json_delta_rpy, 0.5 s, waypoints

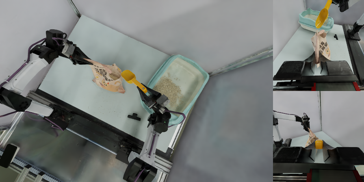R 401 -162 342, 40 87 30, 91 -40 -5, 21. L 419 168 251, 20 -96 -18, -98 -21 6, 11. Camera 313 -176 907, 11 4 -99, 44 -90 1

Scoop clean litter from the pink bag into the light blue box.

{"right": {"position": {"x": -1.3, "y": 0.1, "z": 1.5}, "rotation": {"roll": -0.2, "pitch": -0.5, "yaw": 0.0}, "grip": 0.00}, "left": {"position": {"x": 78.9, "y": 35.9, "z": -41.3}, "rotation": {"roll": -3.9, "pitch": 23.7, "yaw": 7.8}, "grip": 0.00}}
